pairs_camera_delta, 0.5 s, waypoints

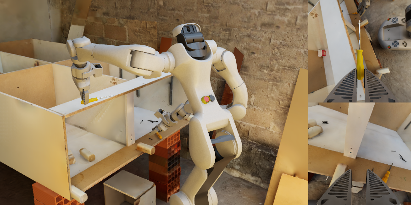R -13 196 2121, -54 43 72, 49 -54 69, 42. L -339 -9 1550, -9 66 74, 50 68 -54, 20. Base. Camera 1057, 0 -94 -34

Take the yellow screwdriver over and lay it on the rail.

R: position x=-25 y=+6 z=-136 rotation rx=+24.2 ry=-29.2 rz=-16.7 grip=+2 | L: position x=+70 y=+78 z=+65 rotation rx=+4.9 ry=-1.8 rz=-4.1 grip=-20 | base forward=+0 left=+0 turn_left=+0.0
